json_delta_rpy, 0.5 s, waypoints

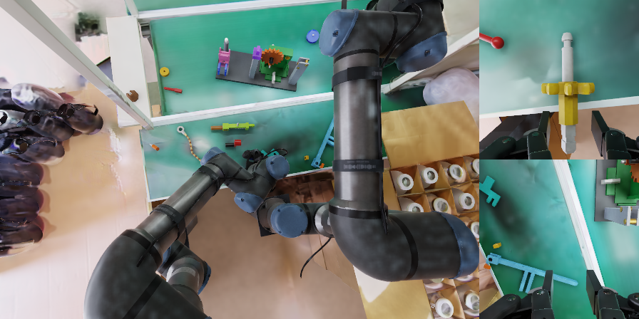R 458 -446 379, 0 1 -100, 95 -31 0, 33. L 174 -84 54, -3 38 -93, -29 -89 -35, 41. Camera 140 -14 994, 13 -11 -99, -18 -98 8

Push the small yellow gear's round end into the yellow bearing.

{"right": {"position": {"x": 0.0, "y": 0.1, "z": -0.1}, "rotation": {"roll": -0.4, "pitch": 0.1, "yaw": -0.4}}, "left": {"position": {"x": 0.2, "y": 5.5, "z": -12.3}, "rotation": {"roll": 0.1, "pitch": 0.4, "yaw": -0.3}, "grip": 0.01}}
